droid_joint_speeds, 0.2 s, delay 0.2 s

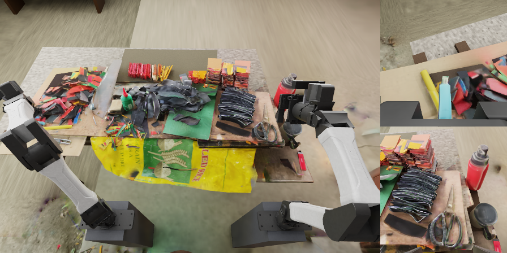R joints -1 72 72 -42 -1 0, 336 -343 219, 74 0 -68, -1 -100 -1, 74. L joints 41 127 108 -28 -19 -20, 397 738 89, 27 66 -70, 93 -37 0, 19. Camera -119 29 879, 53 0 -85, 0 -100 1

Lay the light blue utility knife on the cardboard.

[0.00, 0.00, 0.00, 0.00, 0.00, 0.00, 0.00, 0.21, 0.12, 0.02, 0.09, -0.05, -0.03, 1.00]
